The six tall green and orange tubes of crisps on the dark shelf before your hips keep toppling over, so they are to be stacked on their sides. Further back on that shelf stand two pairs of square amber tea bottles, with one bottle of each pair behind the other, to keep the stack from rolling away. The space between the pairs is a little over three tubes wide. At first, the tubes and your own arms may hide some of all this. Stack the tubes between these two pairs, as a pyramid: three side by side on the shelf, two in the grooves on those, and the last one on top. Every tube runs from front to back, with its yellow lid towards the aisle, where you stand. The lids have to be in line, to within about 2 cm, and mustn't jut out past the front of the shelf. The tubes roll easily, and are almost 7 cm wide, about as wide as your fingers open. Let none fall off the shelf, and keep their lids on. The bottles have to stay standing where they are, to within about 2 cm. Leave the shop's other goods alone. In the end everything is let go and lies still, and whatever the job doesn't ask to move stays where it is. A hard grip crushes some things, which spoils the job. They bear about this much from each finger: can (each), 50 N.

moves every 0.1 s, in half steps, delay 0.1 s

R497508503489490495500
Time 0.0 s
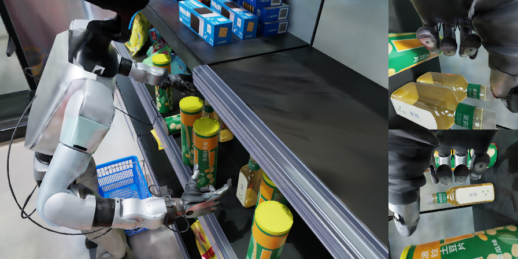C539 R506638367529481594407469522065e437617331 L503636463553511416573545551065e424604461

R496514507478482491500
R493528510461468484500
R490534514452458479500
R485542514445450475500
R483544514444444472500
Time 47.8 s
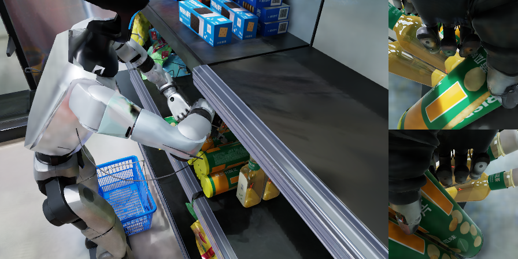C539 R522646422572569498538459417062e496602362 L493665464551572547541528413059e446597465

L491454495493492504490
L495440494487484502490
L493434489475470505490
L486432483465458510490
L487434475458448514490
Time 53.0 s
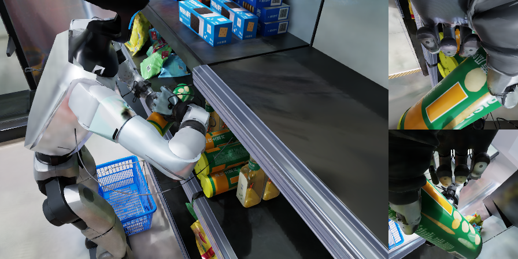C539 R484626422503569572587534464063e493600346 L479635436527451417561575475058e426590470

R497518503
R500506500
hold
hold
R501502498500500500476
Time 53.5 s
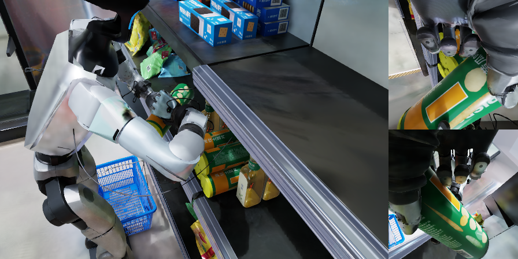C539 R484627423504569572587533464063e493601346 L479635436527451417561575475058e426590470

R501502498500500500476
R501502498500500500481
R501502498500500500481
R500500500500500500481
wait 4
L500500500500500500514
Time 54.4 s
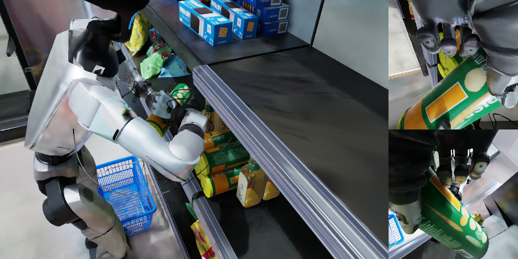C539 R484627423504569572587533464062e492601346 L479635436527451417561575475058e426590470

L500500500500500500509
hold
hold
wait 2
L488514511
L477526522
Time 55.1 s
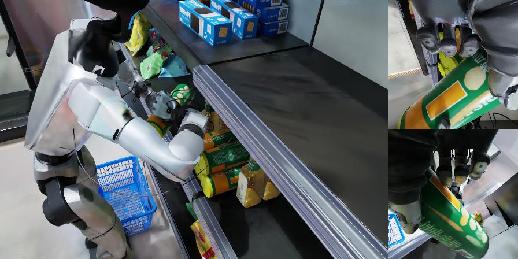C539 R484628422504569572587533464061e492601346 L479635436526450417561575474062e425590470

L465536533
R501496502 L455542537
R501496502 L433530534505500504500e460508488
R499496502 L415516533505500504500e447494488
R501470502510500495490 L413490524
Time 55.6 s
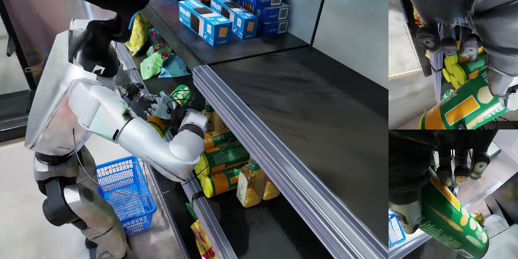C539 R484628422504570572587533463061e492601346 L469640442527450418561575475062e421592468

R505446504520502489490 L424472515
R537420495525518480490 L439468509
R567410487526536477490 L449472501
R600434472511556478490 L472486502
R617462464500566487490 L485496502e481496492
